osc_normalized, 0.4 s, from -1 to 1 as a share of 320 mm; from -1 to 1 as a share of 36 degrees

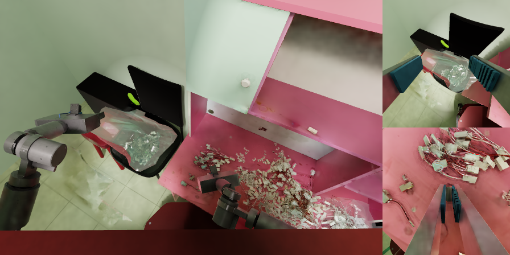R 318 -95 35, 46 9 -88, 20 -98 0, 9. L 468 373 291, 74 0 -67, 1 -100 1, 74. Base. Camera 60 -1 846, 54 -1 -84, -1 -100 0

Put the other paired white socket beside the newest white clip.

[-0.047, 0.077, -0.012, 0.022, -0.041, 0.261, 0.94, 0.000, 0.000, 0.000, 0.000, 0.000, 0.000, -1.00, 0.000, 0.000, 0.000]
